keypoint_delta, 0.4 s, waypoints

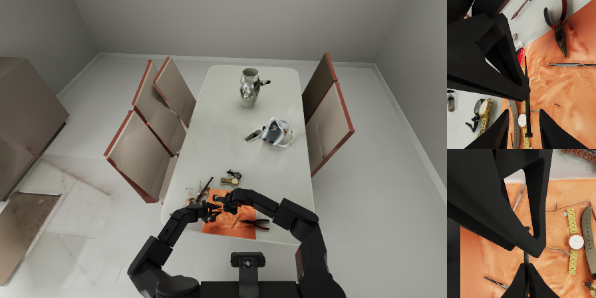R -26 1107 500, -39 92 5, 13 0 99, 4. L -59 1110 500, 85 42 31, -9 71 -70, 29. Camera 1200, -3 77 64, 100 3 0

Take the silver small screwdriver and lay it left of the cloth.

R500500500501501504499501495 L499505503499500505498506499
